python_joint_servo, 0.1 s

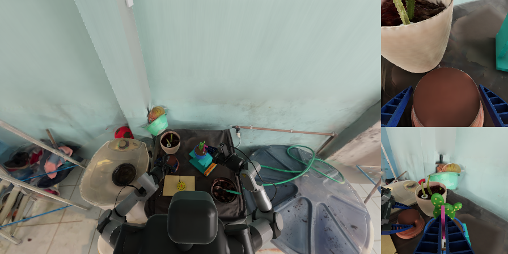R joints -28 -50 -8 -120 97 -54 73, 485 -120 264, 65 74 -18, 76 -65 2, 5. L joints -22 44 -21 -125 -159 -57 -117, 502 130 61, 82 -34 -47, -39 -92 -2, 101. Camera -51 -15 1063, 67 0 -75, 2 -100 1
right.servo_j([-0.489, -0.876, -0.141, -2.088, 1.687, -0.943, 1.272])
right.gripper.move(0.005)
left.servo_j([-0.389, 0.771, -0.371, -2.176, -2.778, -0.996, -2.034])
left.gripper.move(0.101)

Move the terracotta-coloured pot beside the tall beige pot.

right.gripper.move(0.000)
left.servo_j([-0.389, 0.775, -0.367, -2.181, -2.775, -0.994, -2.034])
left.gripper.move(0.102)
